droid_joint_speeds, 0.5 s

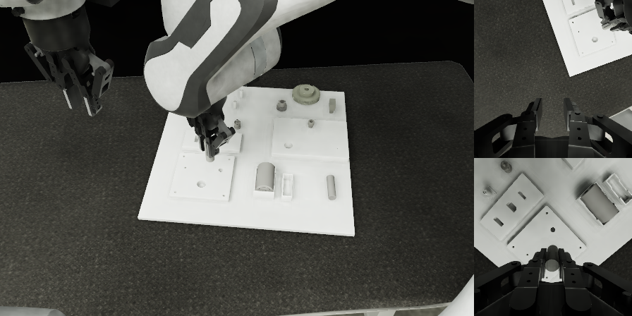R joints 17 15 14 -130 -9 145 48, 464 25 102, 1 -1 -100, -83 -56 0, 15. L joints 4 -20 -10 -144 -4 125 -18, 420 200 257, 0 0 -100, -51 -86 0, 27. Camera -124 14 706, 67 -4 -74, -8 -100 -1

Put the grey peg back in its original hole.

[-0.19, 0.03, -0.06, 0.05, 0.04, -0.08, -0.26, 1.00, 0.00, 0.00, 0.00, 0.00, 0.00, 0.00, 0.00, 0.68]
